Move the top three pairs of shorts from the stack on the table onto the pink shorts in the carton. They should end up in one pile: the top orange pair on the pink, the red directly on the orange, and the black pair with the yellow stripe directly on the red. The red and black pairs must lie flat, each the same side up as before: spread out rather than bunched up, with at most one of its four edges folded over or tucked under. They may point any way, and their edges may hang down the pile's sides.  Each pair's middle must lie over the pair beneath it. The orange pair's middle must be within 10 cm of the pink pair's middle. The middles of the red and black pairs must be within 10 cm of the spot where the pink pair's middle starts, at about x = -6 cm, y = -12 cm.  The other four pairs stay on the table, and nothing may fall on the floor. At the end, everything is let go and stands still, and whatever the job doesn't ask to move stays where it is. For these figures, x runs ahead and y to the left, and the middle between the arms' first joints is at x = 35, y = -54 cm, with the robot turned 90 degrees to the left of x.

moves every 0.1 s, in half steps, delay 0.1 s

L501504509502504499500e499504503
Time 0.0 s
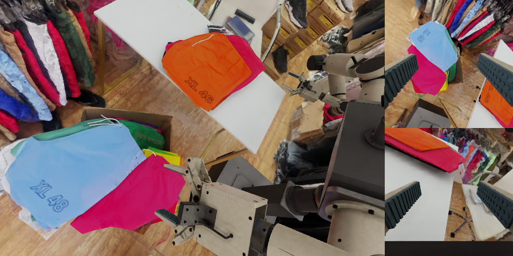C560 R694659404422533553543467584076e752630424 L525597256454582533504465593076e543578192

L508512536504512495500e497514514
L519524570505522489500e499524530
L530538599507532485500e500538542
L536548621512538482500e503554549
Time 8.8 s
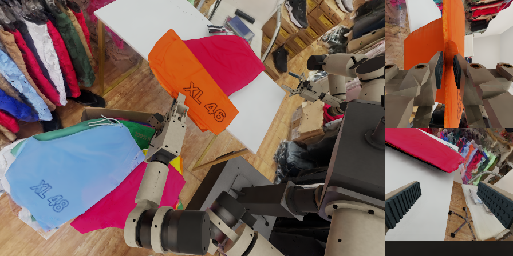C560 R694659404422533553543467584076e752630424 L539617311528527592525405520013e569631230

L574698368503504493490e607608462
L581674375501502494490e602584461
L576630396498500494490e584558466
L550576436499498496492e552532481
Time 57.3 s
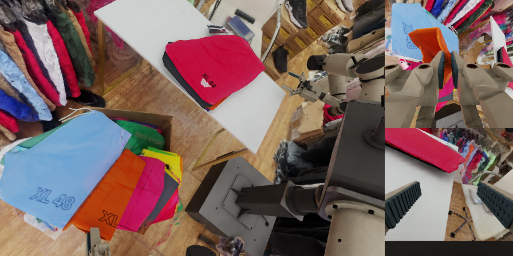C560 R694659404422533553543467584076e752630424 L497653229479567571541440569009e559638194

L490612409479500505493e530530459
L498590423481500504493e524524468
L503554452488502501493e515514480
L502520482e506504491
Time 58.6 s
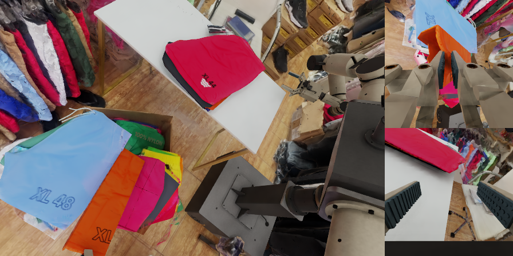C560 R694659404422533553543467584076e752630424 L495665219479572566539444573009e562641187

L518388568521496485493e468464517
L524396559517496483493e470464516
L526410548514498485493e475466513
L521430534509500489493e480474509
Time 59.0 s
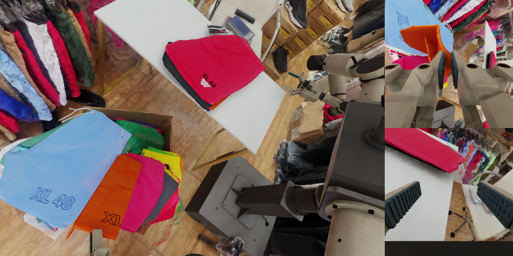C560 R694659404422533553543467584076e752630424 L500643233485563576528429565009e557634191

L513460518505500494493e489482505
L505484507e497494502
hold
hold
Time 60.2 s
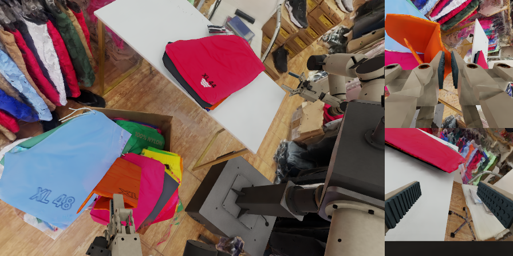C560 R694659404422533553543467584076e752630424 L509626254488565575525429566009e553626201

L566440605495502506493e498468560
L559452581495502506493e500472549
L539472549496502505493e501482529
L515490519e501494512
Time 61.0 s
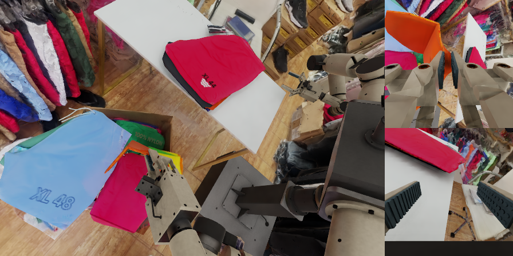C560 R694659404422533553543467584076e752630424 L522614275486568572529433569009e552620213

hold
hold
hold
hold
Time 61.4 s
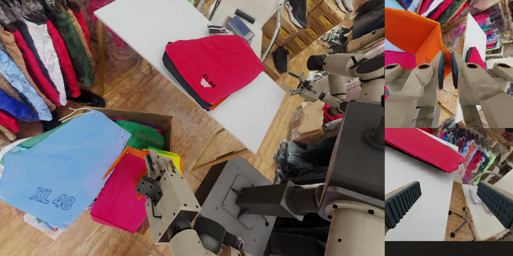C560 R694659404422533553543467584076e752630424 L522614275486568572529433569009e552620214

hold
hold
hold
hold
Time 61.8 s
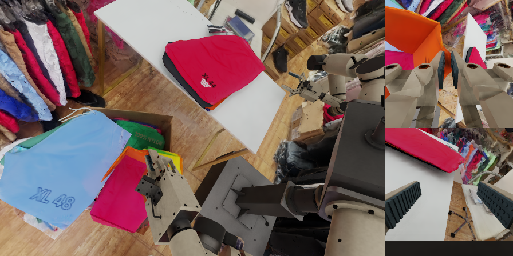C560 R694659404422533553543467584076e752630424 L522614275486568572529433569009e552620214

hold
hold
hold
hold
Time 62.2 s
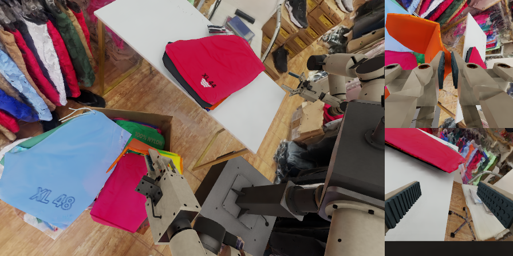C560 R694659404422533553543467584076e752630424 L522614275486568572529433569009e552620214

hold
hold
hold
hold
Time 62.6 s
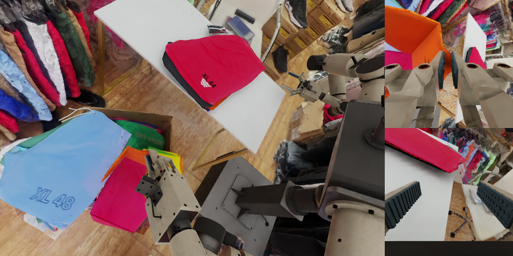C560 R694659404422533553543467584076e752630424 L522614275486568572529433569009e552620214

hold
hold
hold
hold
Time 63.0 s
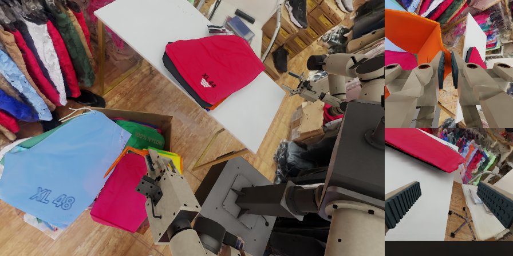C560 R694659404422533553543467584076e752630424 L522614275486568572529433569009e552620214

hold
hold
hold
hold
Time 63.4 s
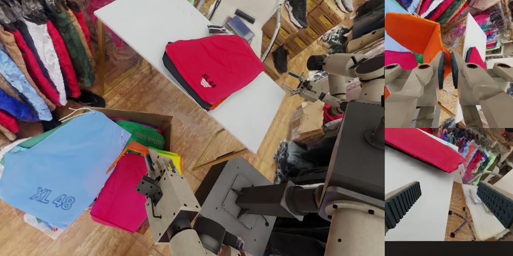C560 R694659404422533553543467584076e752630424 L522614275486568572529433569009e552620214

hold
hold
hold
hold
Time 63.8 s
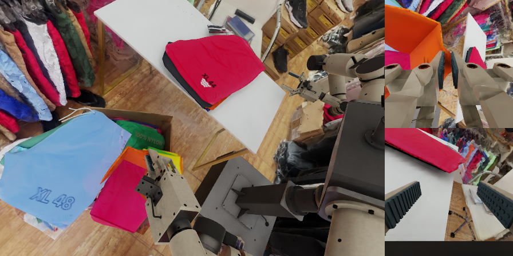C560 R694659404422533553543467584076e752630424 L522614275486568572529433569009e552620214

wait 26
L496500501498502501493e496498491
L487504502493504505492e484488467
L477512499489506505493e477478443
L470522492487506502493e476472434
L469526487487502499493e481472438
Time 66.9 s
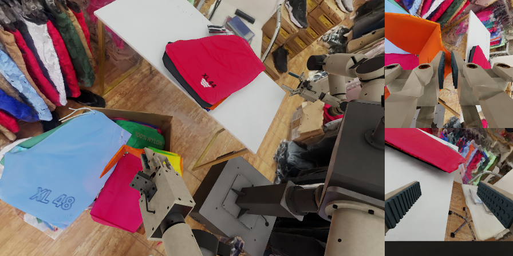C560 R694659404422533553543467584076e752630424 L520615276487571569533437570009e550617207

L479522488492498498493e489482456
L490510492e496494483
L498502497
hold
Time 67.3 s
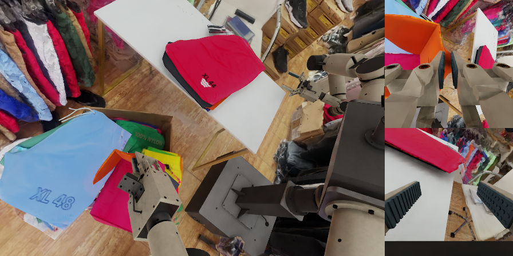C560 R694659404422533553543467584076e752630424 L516619274487575565533441574008e547614198

hold
hold
L495502493e499498498
L481506472497502502493e498498490
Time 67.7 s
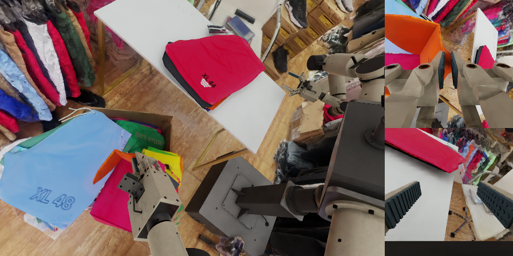C560 R694659404422533553543467584076e752630424 L515619274487575565533441574008e547613197

L463514447492504503493e496496481
L455518424492506503493e495494472
L451520405491508504493e497496463
L455524393491510504493e496494459
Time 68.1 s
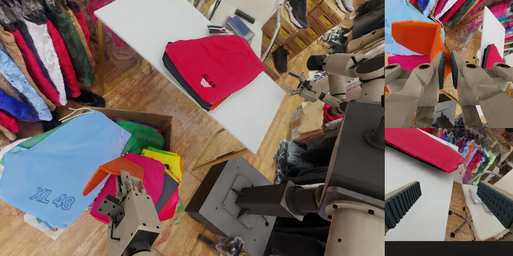C560 R694659404422533553543467584076e752630424 L508622260488578561537446576008e546613193

L464528386494514502493e499496457
L474528386496516501493e499496457
L485524398497516499493e500494458
L495520409500516500493e501494463
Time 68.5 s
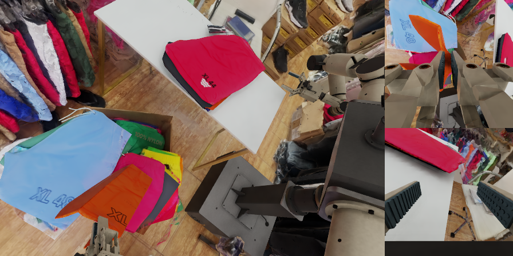C560 R694659404422533553543467584076e752630424 L501628236494581559547451573008e546612184

L501516424501514502493e503498469
L504512446503512501493e503498476
L503508469502508499493e503498486
L502502489e501498494
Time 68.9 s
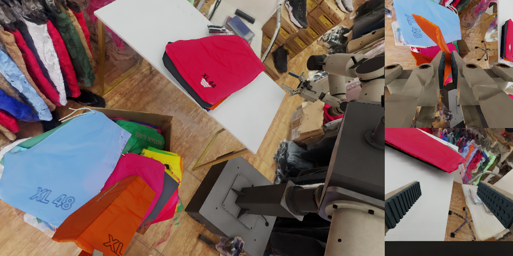C560 R694659404422533553543467584076e752630424 L501631222500580560554450568008e547611178

hold
hold
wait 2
L496508498e503506501
L489526491504498502493e505520504
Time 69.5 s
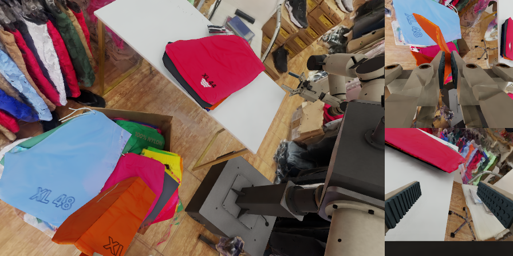C560 R694659404422533553543467584076e752630424 L501632221500580560554450567008e547612177

L481552484505496504493e511540509
L481578477504496502493e517550510
L488600469504496499493e522558511
L498614462503494498493e528564512
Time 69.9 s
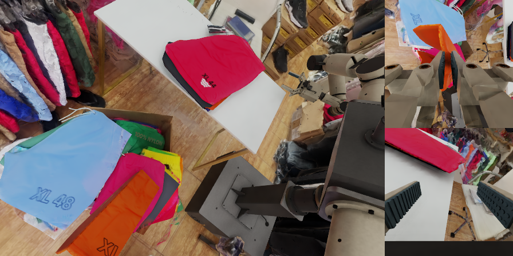C560 R694659404422533553543467584076e752630424 L497645217496578562553449568008e550620179

L510620459502494496493e531562510
L520614459498496494493e530554508
L523594467498498494493e525540507
L518558480e515524504
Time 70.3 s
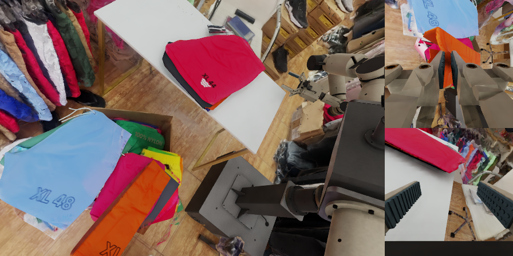C560 R694659404422533553543467584076e752630424 L499669208496579562549448569008e555631181

L508520494e507510503
hold
hold
hold
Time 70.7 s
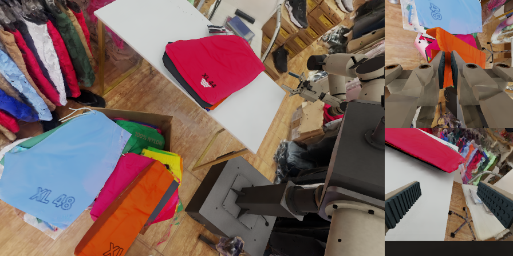C560 R694659404422533553543467584076e752630424 L501674206497578562549447569008e557634182

hold
L499514506501500504493e508512509
L499552516500500517493e535546529
L509596516501498529493e570580549
L531624496496492529493e598592554
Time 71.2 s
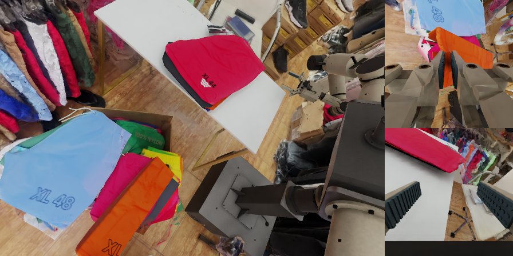C560 R694659404422533553543467584076e752630424 L500682208489578562554452570008e563640186

L553622471490488521493e602580546
L549586469492490510493e573550527
L524536486e530518508
L506508498
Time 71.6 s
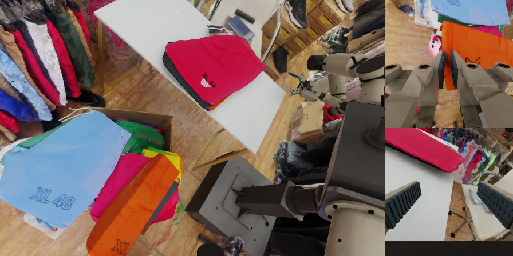C560 R694659404422533553543467584076e752630424 L508702203474578557554463575008e579654194

hold
hold
hold
L510518515504500499493e511506509
